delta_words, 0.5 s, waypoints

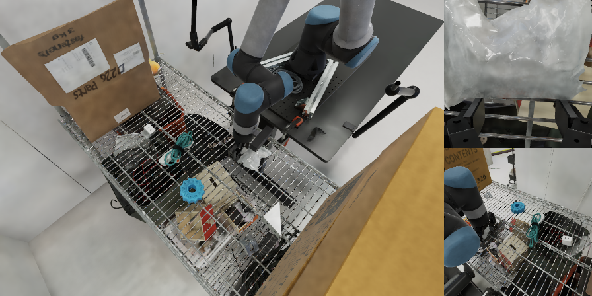R 72 761 457, 0 100 -1, -63 -1 -78, 60. Camera 781, 0 85 53, 100 0 0

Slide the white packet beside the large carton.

R right 107 down 1 near 86 tipaway 0 open 1
